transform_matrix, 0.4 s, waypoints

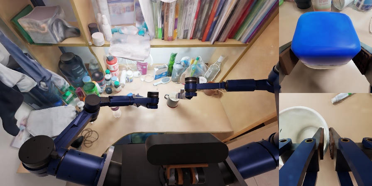R 479 -249 106, 48 -13 -87, -16 -98 5, 8. L 513 149 61, 60 48 -64, 62 -78 0, 62. Camera -56 91 985, 56 -2 -83, -4 -100 0
right matrix: 0.862 -0.164 0.480 0.479 -0.116 -0.985 -0.128 -0.249 0.494 0.054 -0.868 0.106; gripper: 0.008
left matrix: 0.507 0.620 0.599 0.513 0.398 -0.785 0.476 0.149 0.765 -0.003 -0.644 0.061; gripper: 0.062

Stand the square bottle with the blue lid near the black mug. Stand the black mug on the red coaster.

right matrix: 0.864 -0.163 0.476 0.477 -0.117 -0.985 -0.126 -0.250 0.489 0.053 -0.870 0.095; gripper: 0.000
left matrix: 0.507 0.619 0.599 0.511 0.398 -0.785 0.474 0.149 0.764 -0.002 -0.645 0.052; gripper: 0.036
